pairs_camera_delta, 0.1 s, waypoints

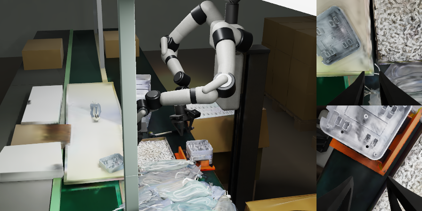R 126 126 1868, 18 97 14, -76 23 -61, 44. L -102 165 1697, -4 82 57, 99 -4 13, 19. Camera 944, 0 -93 -38

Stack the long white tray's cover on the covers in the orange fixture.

R: position x=+0 y=-5 z=+10 rotation rx=+0.9 ry=-2.5 rz=-1.4 grip=+1 | L: position x=-6 y=+3 z=+9 rotation rx=+1.5 ry=-2.8 rz=-0.8 grip=+1
